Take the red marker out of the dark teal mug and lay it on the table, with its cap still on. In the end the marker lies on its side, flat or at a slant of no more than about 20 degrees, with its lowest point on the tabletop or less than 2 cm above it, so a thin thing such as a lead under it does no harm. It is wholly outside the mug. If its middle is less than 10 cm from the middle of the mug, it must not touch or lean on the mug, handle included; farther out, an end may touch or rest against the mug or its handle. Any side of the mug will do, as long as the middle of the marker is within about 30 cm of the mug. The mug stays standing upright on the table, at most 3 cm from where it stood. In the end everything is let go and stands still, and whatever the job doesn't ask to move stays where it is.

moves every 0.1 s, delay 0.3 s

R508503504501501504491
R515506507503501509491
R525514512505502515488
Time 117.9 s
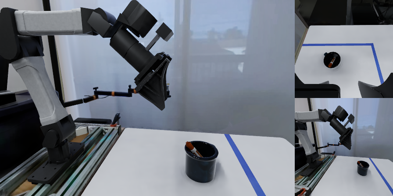C517 R511537354572568487481500402074

R527530517507503523494
R523545520508505529487
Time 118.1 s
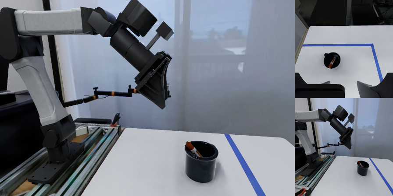C517 R514535354573567487482501402061

R518551519508506532500
R514553518508507532486
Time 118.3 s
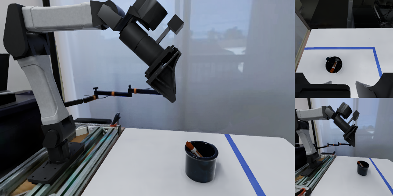C517 R521534357570570489482502402051

R512554518508507531500
R511558518507506531486
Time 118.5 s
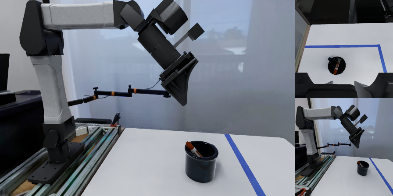C517 R528540360561578492481504402042

R510562519507506532500
R505559518507505529494
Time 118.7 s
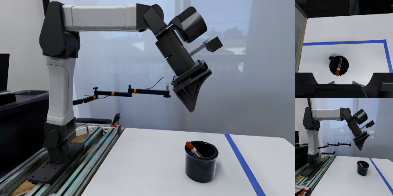C517 R533546362552585493479506402033

R499555517506504527505
R490542514505503523500
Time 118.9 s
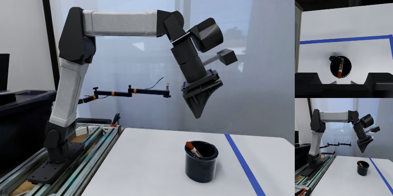C517 R539553364543590495476506403025

R489532513505503518500
R486523512504502515500
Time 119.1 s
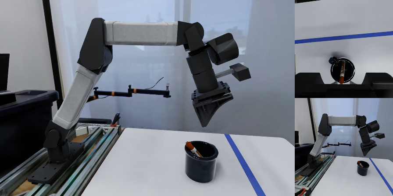C517 R542561365533594496473505404030

R485518511503501512500
R486517510503501511500
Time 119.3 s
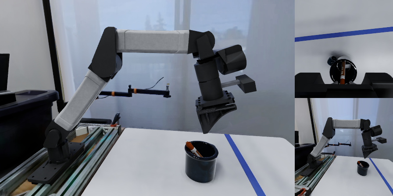C517 R543564365528596496472505404030

R486517510503500510500
R487517509503500510500
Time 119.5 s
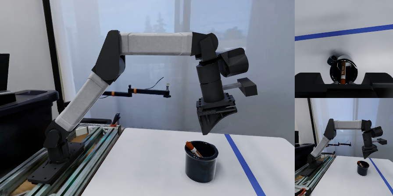C517 R543564366526596497471505404030

R488517509502500509500
R490516508502500508500
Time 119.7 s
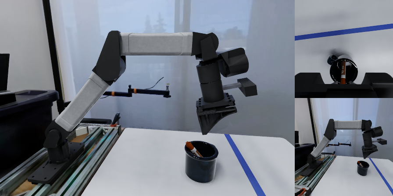C517 R543564366526597497471505404030

R493511506501500506500
R495506503501501503500
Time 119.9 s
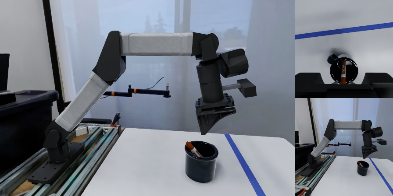C517 R542566367523597498471505404030

R498502500
hold
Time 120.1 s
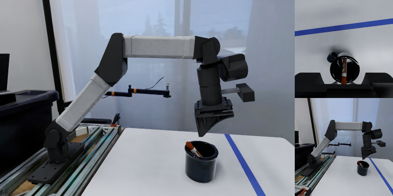C517 R540568368519598499471504404030

hold
hold
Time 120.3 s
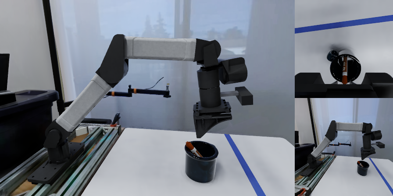C517 R540569369517598499471504405030

hold
hold
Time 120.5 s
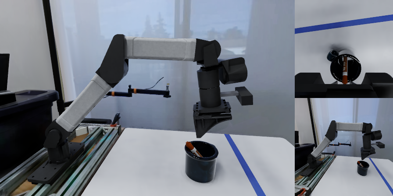C517 R540569369517598499470504405030

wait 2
R501499498
R501498498
R502497499
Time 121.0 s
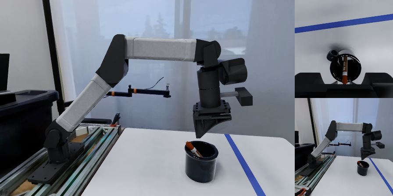C517 R539569369517599499470504405030

R503496499
R504495499
